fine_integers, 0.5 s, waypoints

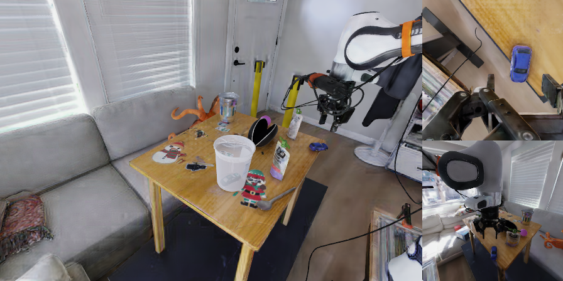R 366 -191 113, -2 3 -100, 72 -69 -3, 58. Camera 348 604 468, 46 -71 -53, -83 -55 2
36644,-19114,11286,-28587,-12152,73,5805

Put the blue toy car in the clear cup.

32709,-25133,8538,-29052,-11245,-1020,5759
